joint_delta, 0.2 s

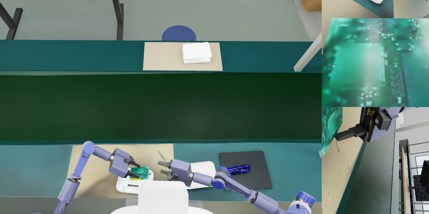R joints -66 59 32 -113 55 21 -104, 316 12 178, 31 91 -27, 34 16 93, 68. L joints 60 86 -69 -88 -73 95 36, 313 142 100, -30 -82 -48, -81 -4 58, 75. Camera 44 -2 1351, 46 2 -89, 2 -100 -1

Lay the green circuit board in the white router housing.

R485511548470468581566502 L508493511482517494535459
